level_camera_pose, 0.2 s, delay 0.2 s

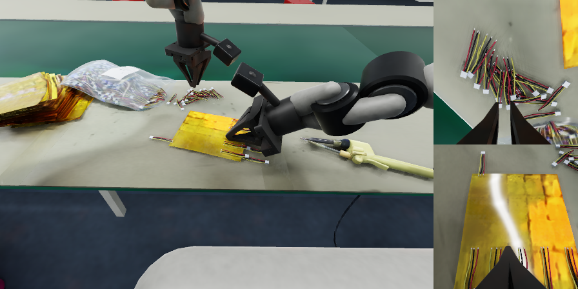R 33 288 304, -76 62 21, 27 0 96, 0. L -51 264 469, 1 100 1, -52 1 -86, 11. Base. Camera 302, 1 72 70, 100 -1 0
R508572326424562521527500596000 L487566367501600501448501414011 B500500500

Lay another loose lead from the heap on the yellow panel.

L489566370501600501445501416011
